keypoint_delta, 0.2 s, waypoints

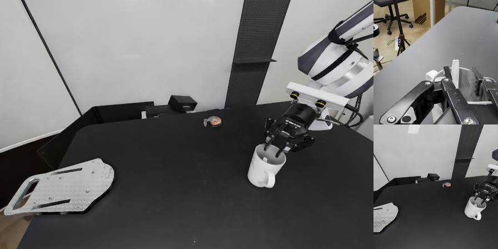R 249 327 299, -70 37 -61, -66 0 75, 30. Camera 475, 0 62 79, 100 0 0

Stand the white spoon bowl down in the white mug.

R552418545496499504502499497
